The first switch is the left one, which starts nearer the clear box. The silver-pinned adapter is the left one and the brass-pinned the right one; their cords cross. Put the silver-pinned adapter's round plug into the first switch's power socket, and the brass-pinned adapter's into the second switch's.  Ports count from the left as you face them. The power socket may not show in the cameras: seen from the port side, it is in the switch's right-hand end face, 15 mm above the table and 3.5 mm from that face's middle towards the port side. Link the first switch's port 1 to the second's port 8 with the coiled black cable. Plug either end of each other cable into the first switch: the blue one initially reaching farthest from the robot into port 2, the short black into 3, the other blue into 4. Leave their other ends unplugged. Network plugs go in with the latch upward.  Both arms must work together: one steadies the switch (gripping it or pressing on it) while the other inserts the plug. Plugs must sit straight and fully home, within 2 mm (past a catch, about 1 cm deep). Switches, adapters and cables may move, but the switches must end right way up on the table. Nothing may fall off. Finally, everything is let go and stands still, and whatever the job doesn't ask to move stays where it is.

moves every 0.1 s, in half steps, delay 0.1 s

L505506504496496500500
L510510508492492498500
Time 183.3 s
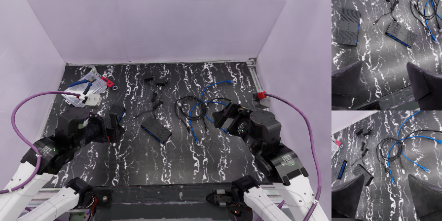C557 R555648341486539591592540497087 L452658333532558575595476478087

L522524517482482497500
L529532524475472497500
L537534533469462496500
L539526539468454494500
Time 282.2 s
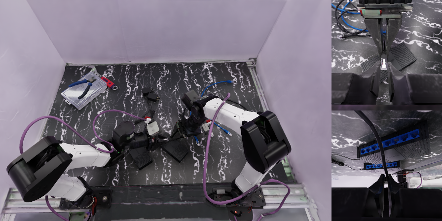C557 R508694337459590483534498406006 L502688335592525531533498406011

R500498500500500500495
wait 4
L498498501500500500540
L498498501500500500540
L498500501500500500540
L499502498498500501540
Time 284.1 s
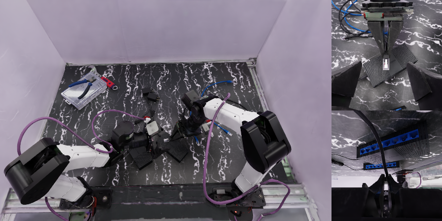C557 R509694337459590483534498406006 L502685335591523533534500406086

L443506472484484505500
L448530466476474510500
R498498501 L459550472466462514500
R497498502502498499495 L464564473460452515500
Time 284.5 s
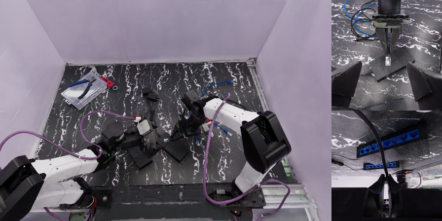C557 R509694337459590483534498406006 L496677334589520540541501409086

R482500509505492492495 L466566476457446515500
R470500516509486487495 L460564485457438515500
R451508528514476477495 L456564490459434514500
R440524528515470467495 L455556493462432514500
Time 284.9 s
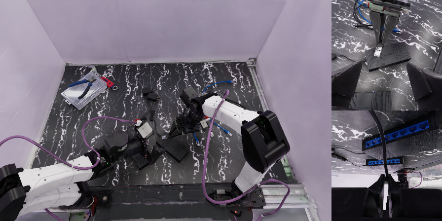C557 R505690340460590486536502407006 L494681329579530553558491419086

R436534530517464459495 L457546496465432512500
R440536533519462455495 L461532501467430511500
R447534533522462453495 L462522503469430507500
R452536532523460450495 L462526500470430509500
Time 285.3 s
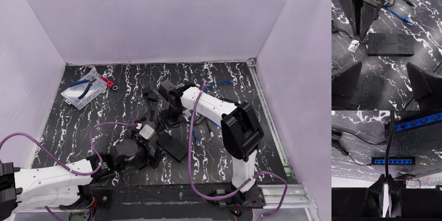C557 R491690346473596489551505414006 L491684326562542566577485438086

R460536530520462450495 L458536498470430512500
R465538527520462450495 L455544493469432515500
R492538514513472457495 L457540496477446512500
R510538505509478461495 L456536494480446513500
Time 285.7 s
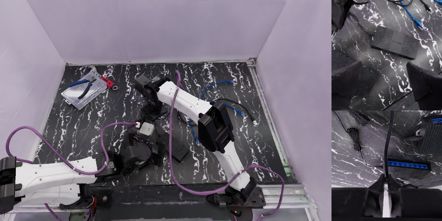C557 R478690353488599498565507425006 L490685325542553574591480462086

R519534500507482465495 L455536493480444513500
R517528504505486473495 L459532490476440515500
R514530500503488479495 L457532487476436515500
R519534493500490481495 L451534486475434516500
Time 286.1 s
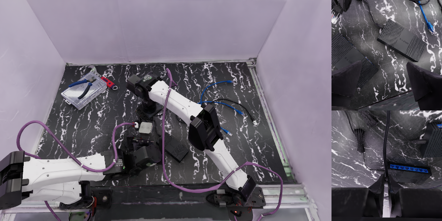C557 R476691354496600501570503429006 L488686324525561575597480485086

R518532496501492483495 L446534482476434518500
R515532498502494485495 L442534482477434519500
R512530500503494486495 L441532481478436521500
R509528499501494487495 L440530479479438523500
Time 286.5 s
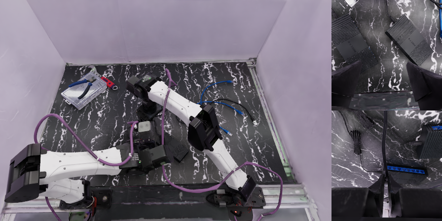C557 R478692353500600501571501430006 L486688322503572570597482514086

R506522499501496490495 L443528477479440523500
R504512500 L447526476481452519500
L448526474479454520500
R499490503 L447526472477454519500
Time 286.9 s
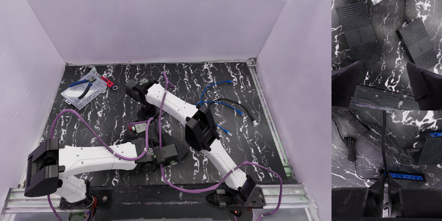C557 R479696353506600501573496432006 L485689320486577562592487537086

R498490504 L453522478481462519500
R498492501 L453522482484466520500
R498492501 L453520485486470518500
R500494500 L458516489488476519500
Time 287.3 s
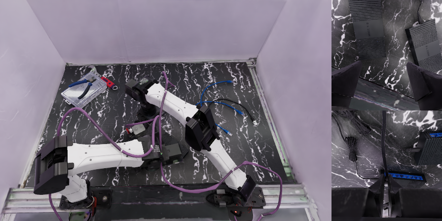C557 R479696353506600501573497432006 L483690318476581554586492551086

R500494500 L461516491490482518500
R500496500 L462516493493488519500
R500496500 L462516493494490518500
R500496500 L465514493494492518500
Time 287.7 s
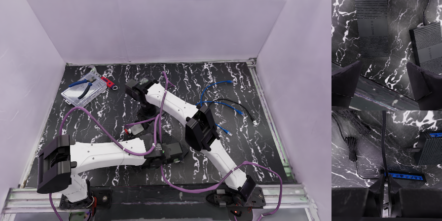C557 R479696353506600501573497432006 L482690317473582551583493555086

R500496500 L466514495494492518500
R500496500 L469514496496494517500
R500496500 L476510496496496512500
R500496500 L485504498497498507500
